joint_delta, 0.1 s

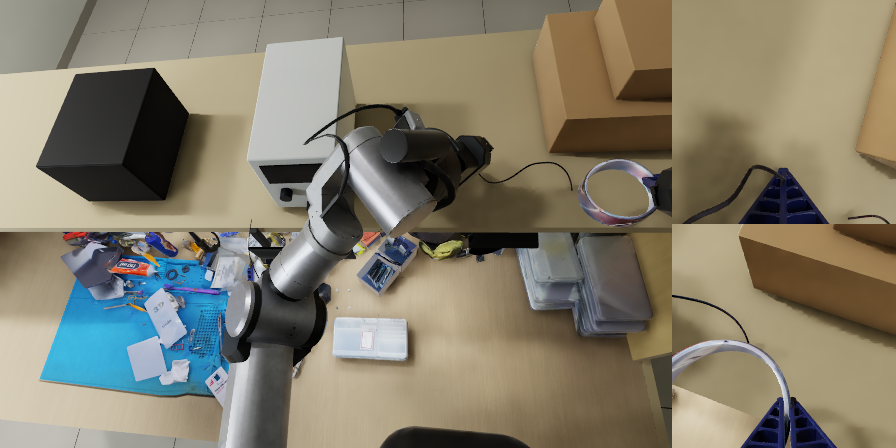R joints 6 -138 -37 -80 -138 72 -95, 462 -293 545, 57 22 -79, 36 -93 1, 6. L joints -98 26 -25 -69 61 88 3, 537 -94 462, 52 -48 -70, 33 -65 69, 1. Camera 164 13 1068, 40 18 -90, 7 -98 -17

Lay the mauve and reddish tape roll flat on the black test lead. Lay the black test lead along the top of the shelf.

R530465489511479474511494 L499499499499499501500499
